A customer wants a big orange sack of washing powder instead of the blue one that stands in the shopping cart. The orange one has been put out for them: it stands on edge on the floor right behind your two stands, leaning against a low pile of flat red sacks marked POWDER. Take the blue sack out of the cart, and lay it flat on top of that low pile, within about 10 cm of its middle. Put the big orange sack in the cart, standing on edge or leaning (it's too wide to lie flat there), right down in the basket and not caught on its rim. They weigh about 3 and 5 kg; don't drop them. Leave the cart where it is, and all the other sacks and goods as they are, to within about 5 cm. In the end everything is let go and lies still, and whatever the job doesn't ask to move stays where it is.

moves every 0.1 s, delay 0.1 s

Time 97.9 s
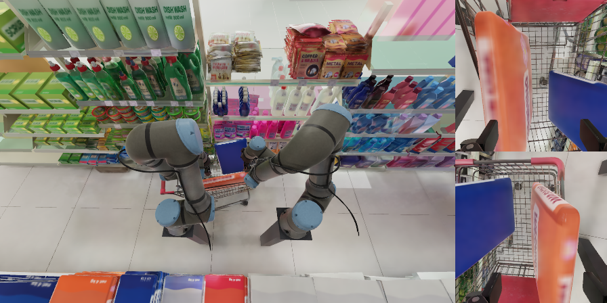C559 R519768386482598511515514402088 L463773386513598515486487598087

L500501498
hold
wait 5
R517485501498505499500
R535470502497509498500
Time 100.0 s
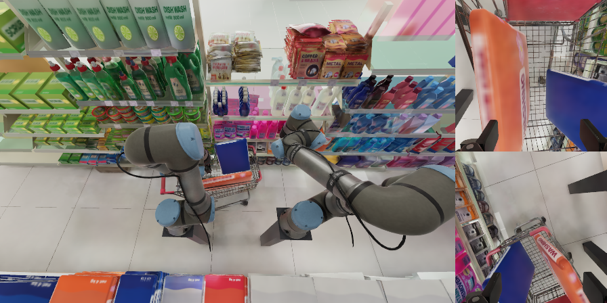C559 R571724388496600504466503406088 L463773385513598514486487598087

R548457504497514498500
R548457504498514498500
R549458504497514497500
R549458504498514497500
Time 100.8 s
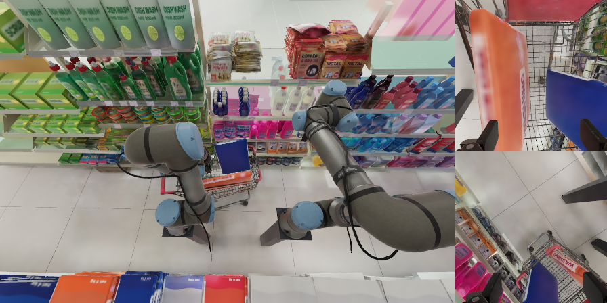C559 R598700390501600499442500418088 L463773385513598514486487598087

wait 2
L500501504
L502503515
L505506532498501500500
L509509549496501500500
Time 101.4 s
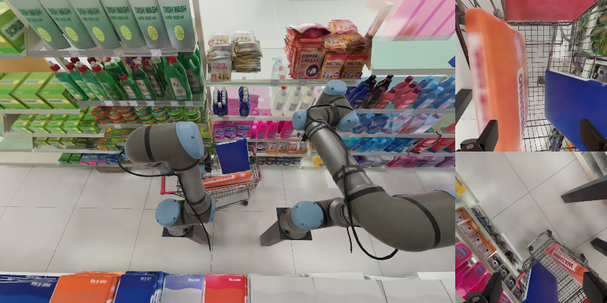C559 R598700390500600499442499418088 L463774388513598514486488598087

L514512562495501500500
L519515570495501500500
L525519574495502500500
L530522575494502500500
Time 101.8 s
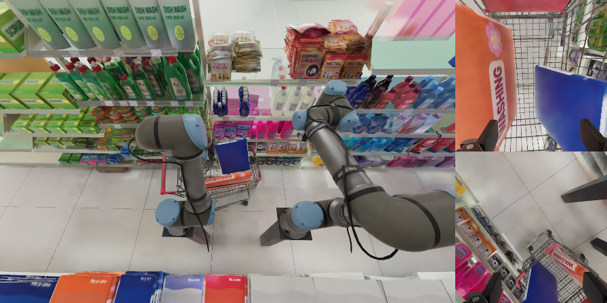C559 R598700390500600499442499418088 L468778411513599509487493599087

L535524572494501501500
L538525567494501501500
L539526559495501501500
L538525550496502501500
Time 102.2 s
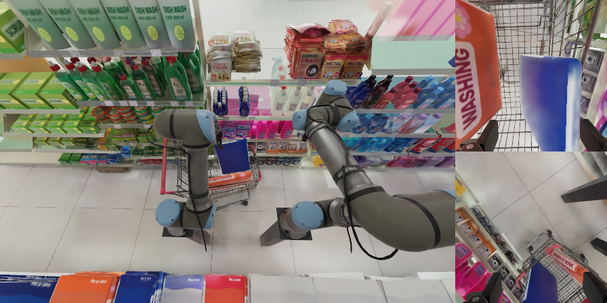C559 R598700390500600499442499418088 L483788439513599500489501599087

L534522539496501501500
L527517528497501501500
L517511517
L508506507
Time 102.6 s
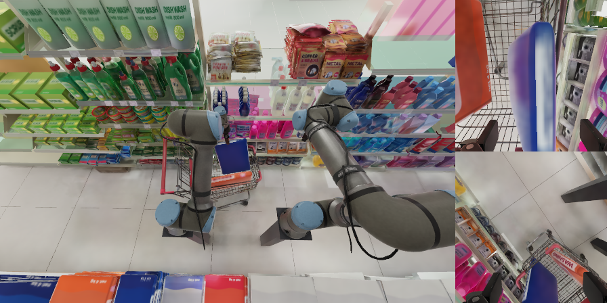C559 R598700390500600499442499418088 L492793450511599497490504599087

L502502501
hold
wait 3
L502507500
L502512500
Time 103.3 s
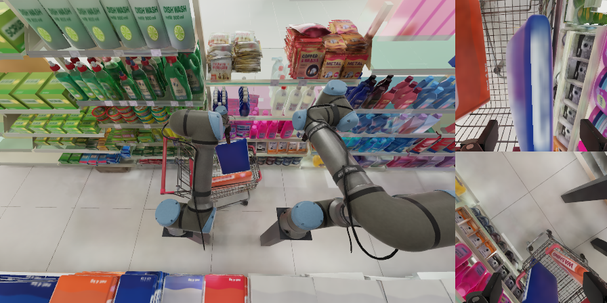C559 R598700390500600499442499418088 L493795451511599497490504599087

L503517499
L502517499
L503518499
L502517500
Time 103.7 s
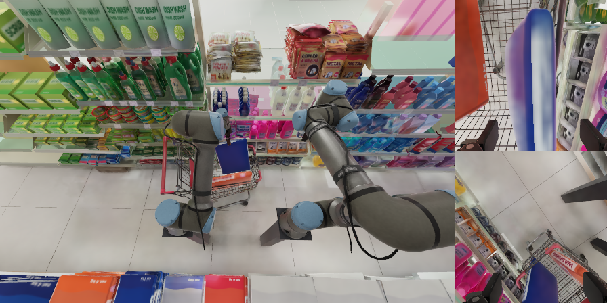C559 R598700390500600499442499418088 L494801450511599497490505599087

L503517500
L502513500
L502514500
L502514500
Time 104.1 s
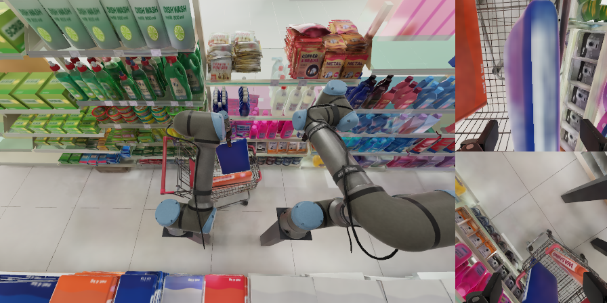C559 R598700390500600499442499418088 L495805450511599497490505599087

L503517499
L503517499
L502517499
L502517500500501501500
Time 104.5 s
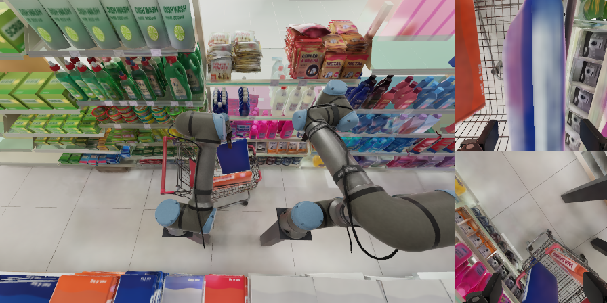C559 R598700390500600499442499418088 L496811450511599497490505599087

L503517499
L502514500
L502507494
L502501489
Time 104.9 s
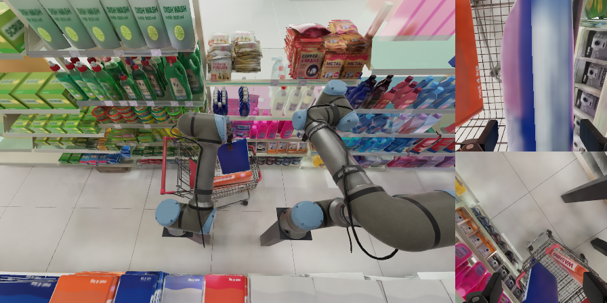C559 R598700390500600499442499418088 L496816450510599497491504599087

L503498483
L503497484501499500500
L502497484
L502498484
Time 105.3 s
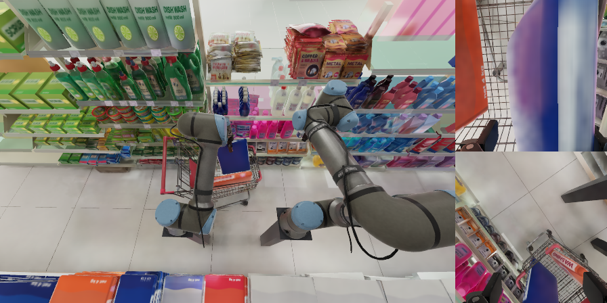C559 R598700390500600499442499418088 L497816444510599497490504599087

L502498483500499500500
L503499483
L502499488
L502500490
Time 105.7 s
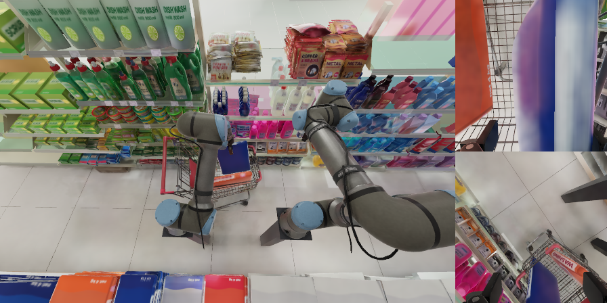C559 R598700390500600499442499418088 L498815438510599498489503599087

L502500490501500500500
L502500488
L502500489
L501499491
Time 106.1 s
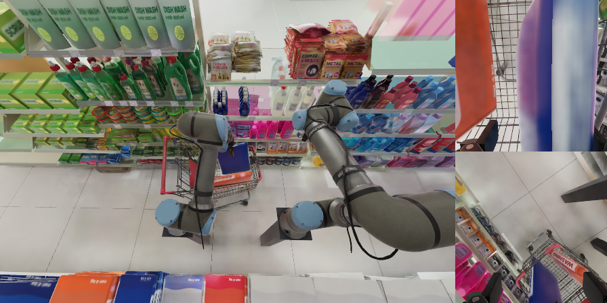C559 R598700390500600499442499418088 L498815435510599499489502599087

L501499491501499500500
L501499492
L501499493
L501500494
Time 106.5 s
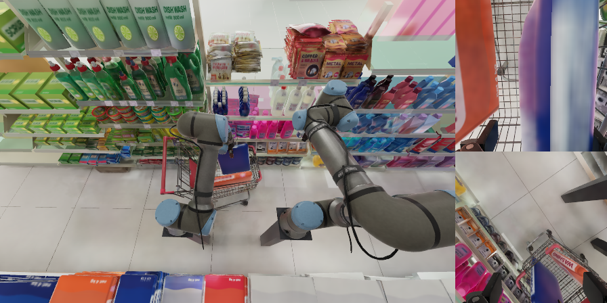C559 R598700390500600499442499418088 L499815432510599500488502599087

L501500494
L501500495
L501499495
L501499496
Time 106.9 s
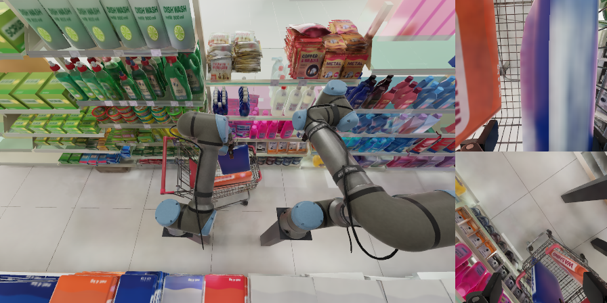C559 R598700390500600499442499418088 L499815430510599500488502599087

L501499497
L501499497
L501499497
L501499497
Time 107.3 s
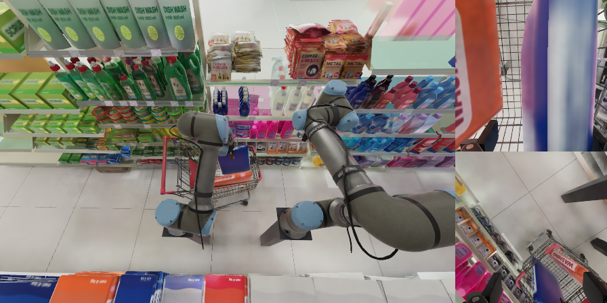C559 R598700390500600499442499418088 L499815429510599500488502599087

L501499498
L501499498
L501499498
L501500498
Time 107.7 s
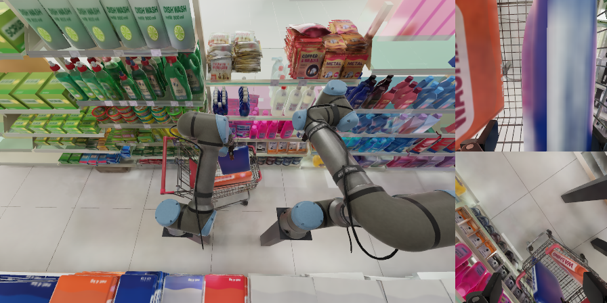C559 R598700390500600499442499418088 L499815428510599500488502599087

L501500497501499501500
L500500497
L500499497
L500499498
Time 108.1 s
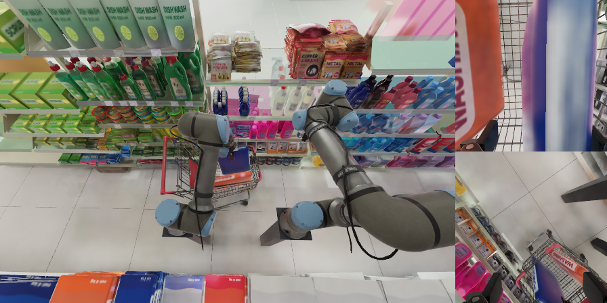C559 R598700390500600499442499418088 L499815427509600500487501599087

L501499499500500499460
L501499500500500499460
L501499501500500500460
L499499501500500500474
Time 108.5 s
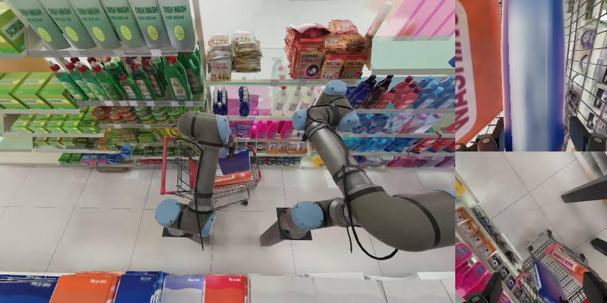C559 R598700390500600499442499418088 L500815426510599500487501599063

L499500501500500500485
L499500500500500500485
L500500500500500500485
L500500500
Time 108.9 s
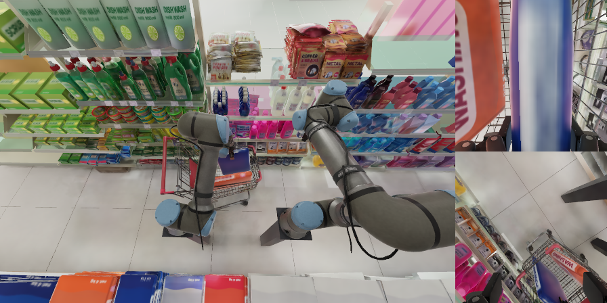C559 R598700390500600499442499418088 L499815426510599500488501599058

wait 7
L500499500
L500498500
L499495500
L500492501500500501490
L500486502500500503490
L501481505501500505490
L501475504501500506490
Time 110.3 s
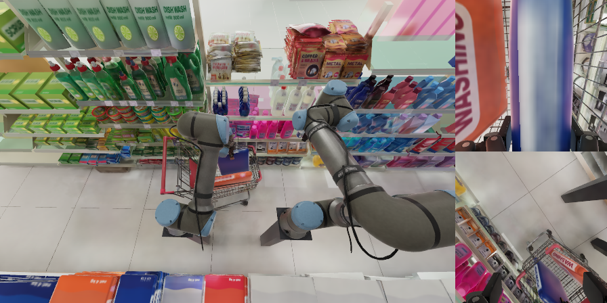C559 R598700390500600499442499418088 L499812425506600499487502599058

L502471505501500506490
L502466504501500504490
L502464505
L501454504
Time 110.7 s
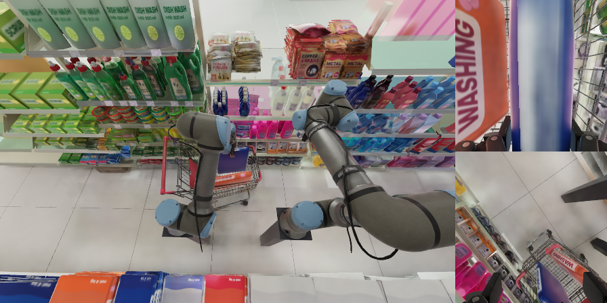C559 R598700390500600499442499418088 L499802425501600499487501599058

L501447502500500501490
L501438502
L502437503
L502433500
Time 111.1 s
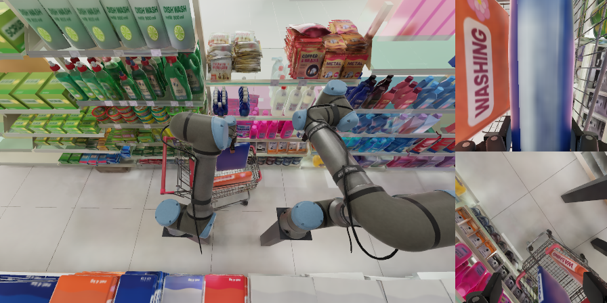C559 R598700390500600499442499418088 L499783425499600498487502599058

L502431497
L502432494
L502435493
L503434494
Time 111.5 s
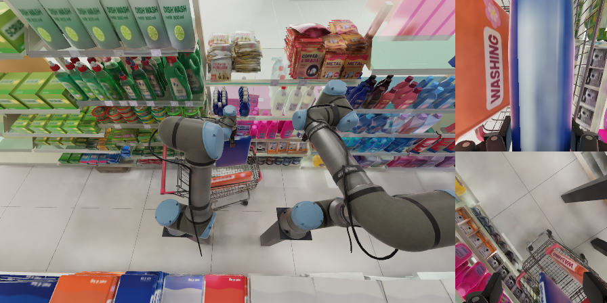C559 R598700390500600499442499418088 L499761422499600498487502599058

L502430494
L502429493
L502429492
L502433489
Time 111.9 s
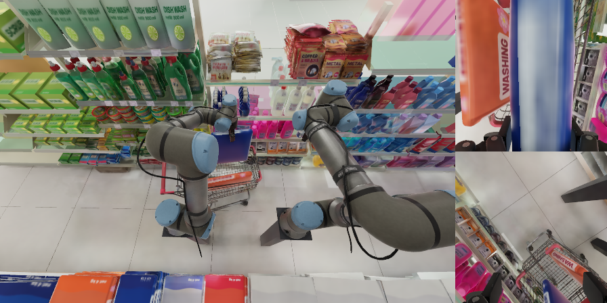C559 R598700390500600499442499418088 L499741419499600498487502599058

L502435486
L501438479
L502437475
L501440469
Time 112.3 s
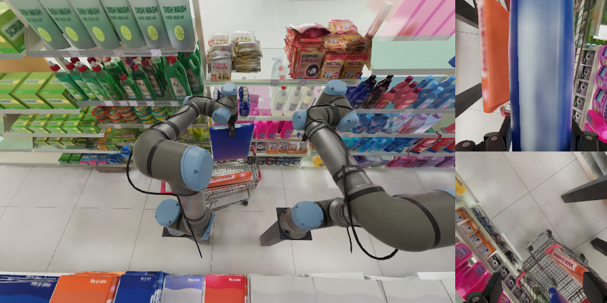C559 R598700390500600499442499418088 L499719412499600498487502599058

L501444467502501500490
L501449460
L501450457502502500490
L500453451
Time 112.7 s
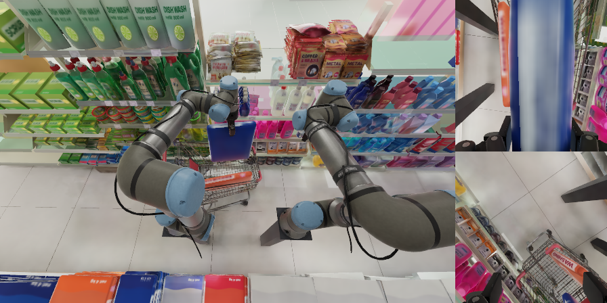C559 R598700390500600499442499418088 L498700399499600498488502599058

L500457448501502500490
L500461447
L500463448501502500490
L499464448
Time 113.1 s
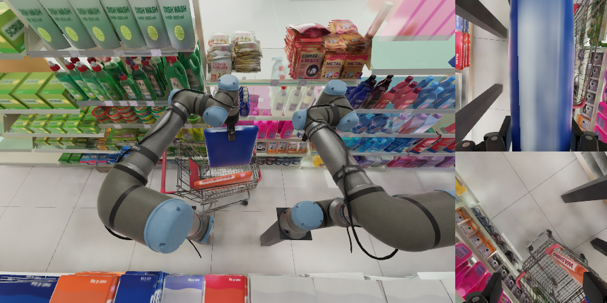C559 R598700390500600499442499418088 L498685378498600499490501600058

L500463446501502499490
L500463447
L501462449501502499490
L500462448
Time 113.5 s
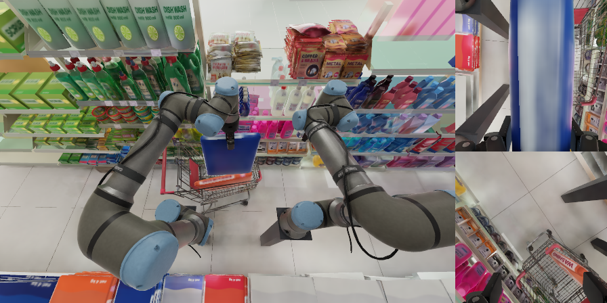C559 R598700390500600499442499418088 L497674361499600498492502600058

L500461446501502500490
L500461445
L500461446501502499490
L500462447
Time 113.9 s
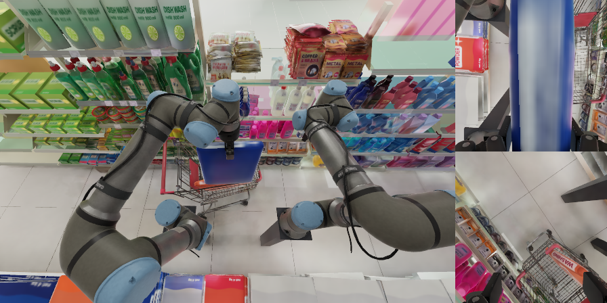C559 R598700390500600499442499418088 L497660339498600498494502600058

L500463448501502499490
L500463447
L499462446501502500490
L499463446
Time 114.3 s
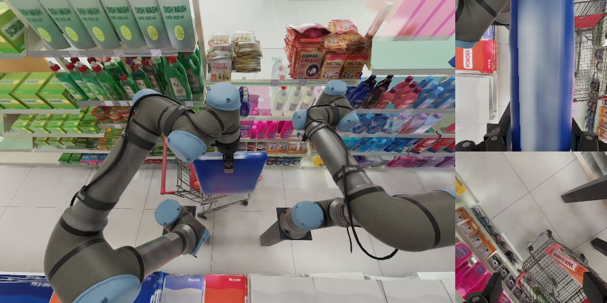C559 R598700390500600499442499418088 L496649322498600498496501600058

L500464448501502499490
L500464447
L500462446501502499490
L500462444
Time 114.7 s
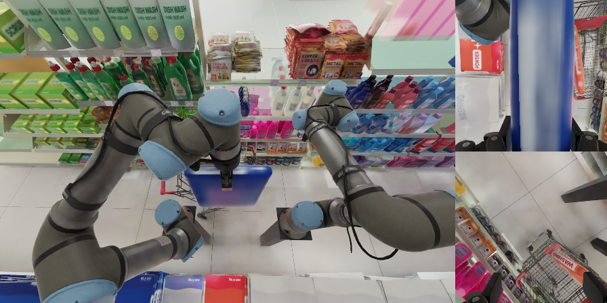C559 R598700390500600499442499418088 L496637303499600499498501600058

L500463445500502499490
L500464446
L499465448500502499490
L500467452
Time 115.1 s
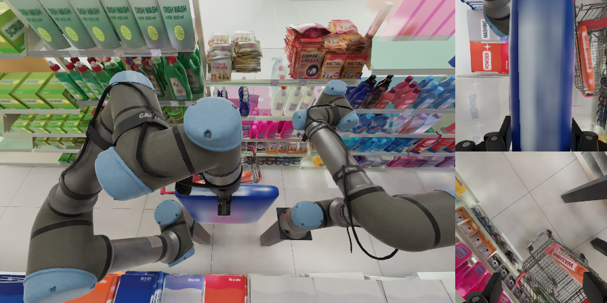C559 R598700390500600499442499418088 L495622280499600499500501600058

L499470455
L500474461
L499476464500501499490
L501482475
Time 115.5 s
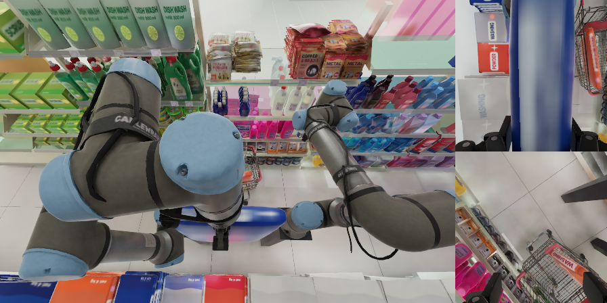C559 R598700390500600499442499418088 L494613266499600499501501600058

L501486481
L501493492
L500495495
hold
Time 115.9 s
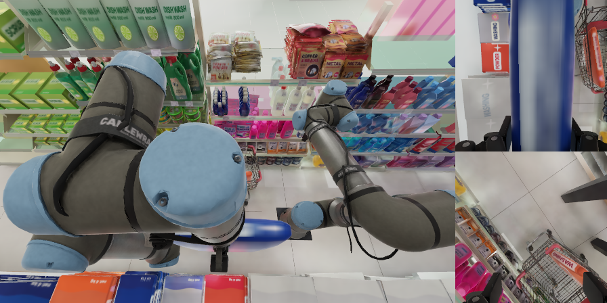C559 R598700390500600499442499418088 L494610261499600499502501600058

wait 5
L503500498
L512506493
L525515484
L538527473
L545538460
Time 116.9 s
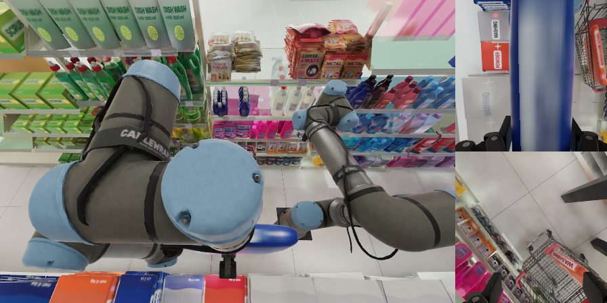C559 R598700390500600499442499418088 L501615256499600499502501600058

L548549446
L546560431500501500490
L539571417
L527582405
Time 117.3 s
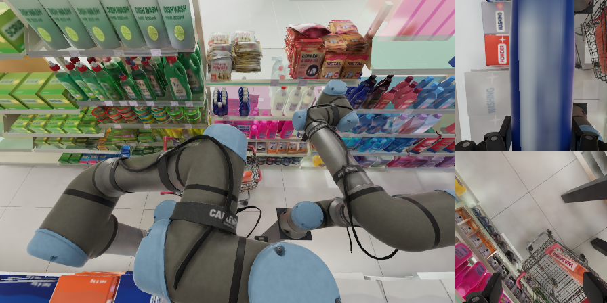C559 R598700390500600499442499418088 L516633237498600500502501600058

L511590397
L494596392
L475600393
L458602398
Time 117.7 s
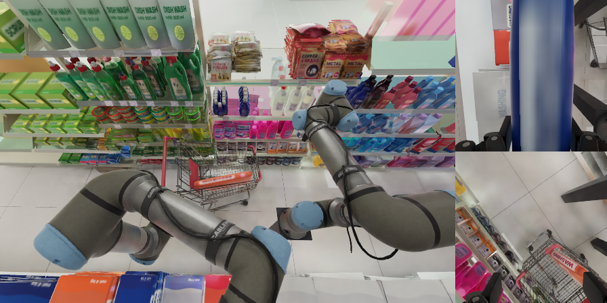C559 R598700390500600499442499418088 L517671195498600500503500600058

L442601408
L432596419
L425589433
L425579448
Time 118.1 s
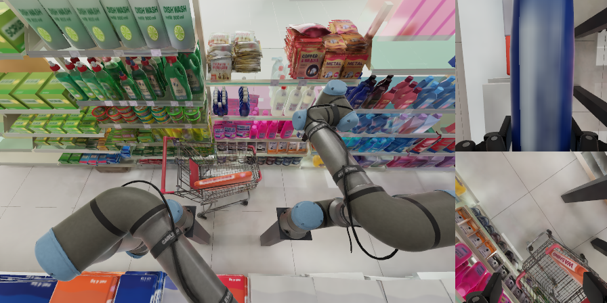C559 R598700390500600499442499418088 L494707166498600500503500600058

L430568462
L441554473
L455539482
L472522490
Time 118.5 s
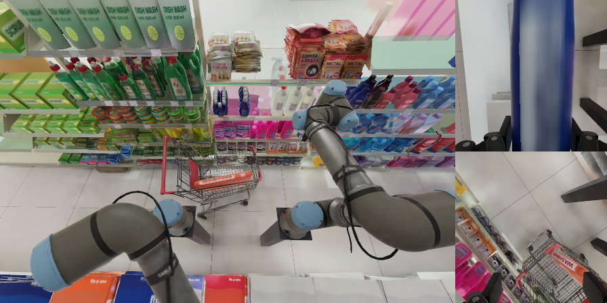C559 R598700390500600499442499418088 L473728156498600500503500600058

L488508495
L498500497
L501497497
L501497498
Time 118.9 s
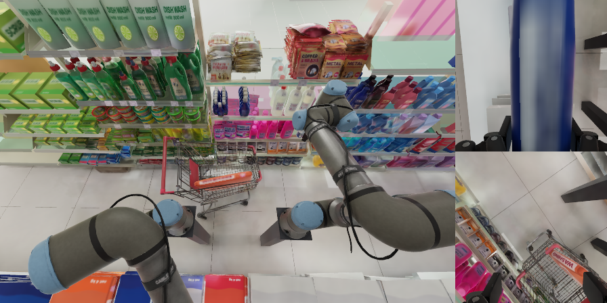C559 R598700390500600499442499418088 L467732155498600500503500600058

L501497498
L501497498
L501496497
L501496497
L501496497
L503500494
L508512486
L515530475
L521550464
L525569458
L527587455
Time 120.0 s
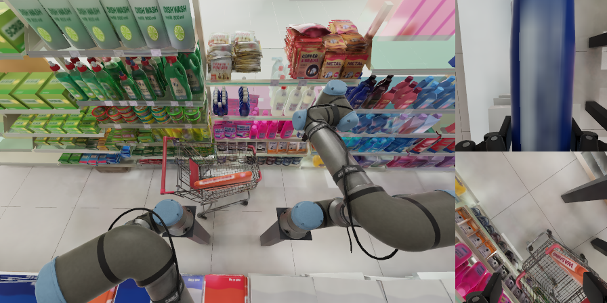C559 R598700390500600499442499418088 L473749145498600500503500600058

L526602457
L524615462
L519624470
L514628479
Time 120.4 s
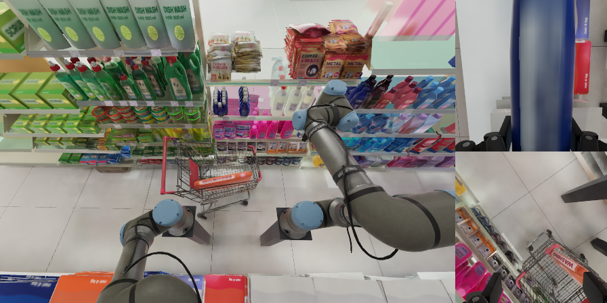C559 R598700390500600499442499418088 L480784132498600500503500600058

L508626489
L503619498
L499607505
L496590509
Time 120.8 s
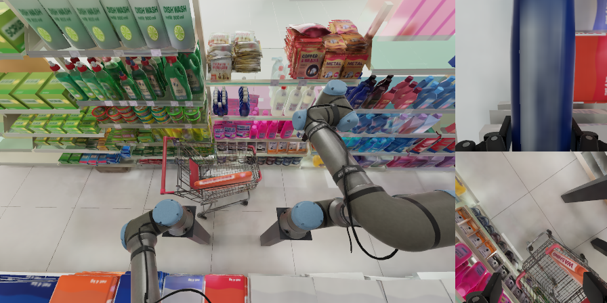C559 R598700390500600499442499418088 L482834130498600500503500600058

L496567509
L498540505
L501516500
L503501496
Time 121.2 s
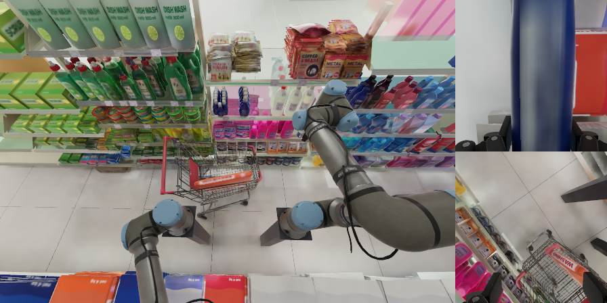C559 R598700390500600499442499418088 L480853134498600501503500600058

L503497496
L502497496
L502497496
L502497496
L502497496
L502497496
L502497496
L502498496
L502499496
L502500497
L502500497
L502499496
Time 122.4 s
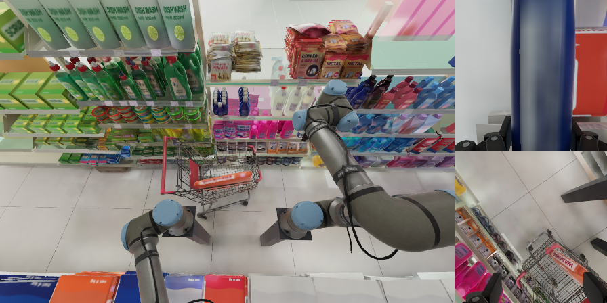C559 R598700390500600499442499418088 L480854134498600500503500600058

L502500496
L502500496
L502500497
L502499496
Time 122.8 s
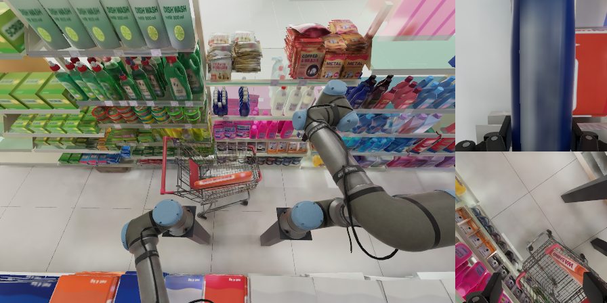C559 R598700390500600499442499418088 L480855134498600500503500600058

L503499496
L503500496
L502499496
L502499496
L502499496
